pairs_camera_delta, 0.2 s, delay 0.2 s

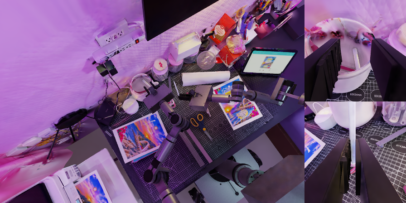R 167 -26 1038, -78 -5 62, 43 -77 47, 5. L -18 -82 1008, -41 -55 73, 79 -61 -2, 33. Camera 1151, -1 -19 -98

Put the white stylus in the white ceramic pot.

R: position x=+2 y=+2 z=+3 rotation rx=-0.2 ry=+0.5 rz=+0.1 grip=-5 | L: position x=+74 y=+16 z=-66 rotation rx=-1.6 ry=+11.1 rz=+17.5 grip=-1
